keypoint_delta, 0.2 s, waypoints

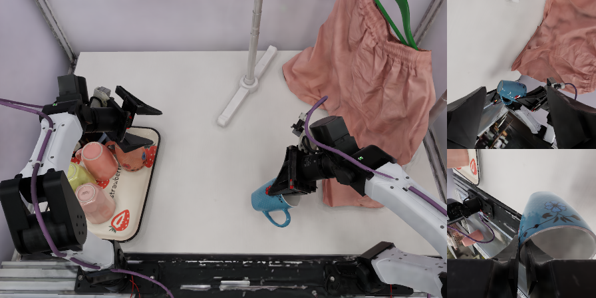R 96 792 344, -69 70 19, 72 69 7, 8. L -200 761 502, 68 60 42, 38 -78 49, 79. Camera 948, -2 87 50, 100 3 0

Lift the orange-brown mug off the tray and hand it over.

R497494494533534500527517502 L487502502468569493459524449
